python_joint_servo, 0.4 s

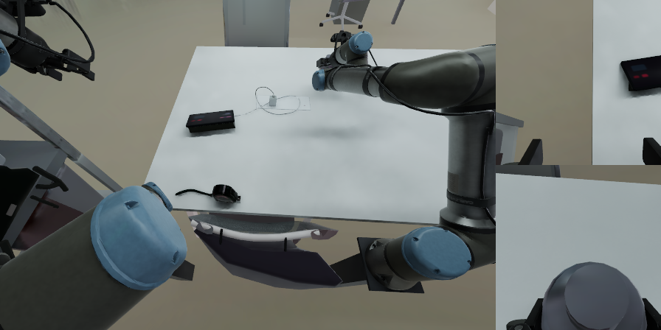R joints -74 -135 -76 -15 84 7, 903 -343 140, 71 7 -70, 11 -99 1, 80. L joints -45 -53 -110 -86 72 39, 370 501 425, 48 1 -88, 3 -100 0, 88. Camera -114 2 760, 54 4 -84, 5 -100 -2
right.servo_j([-1.284, -2.364, -1.332, -0.257, 1.461, 0.122])
right.gripper.move(0.080)
left.servo_j([-0.789, -0.927, -1.917, -1.497, 1.260, 0.689])
left.gripper.move(0.088)

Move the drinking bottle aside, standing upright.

right.servo_j([-1.284, -2.373, -1.331, -0.255, 1.461, 0.122])
right.gripper.move(0.044)
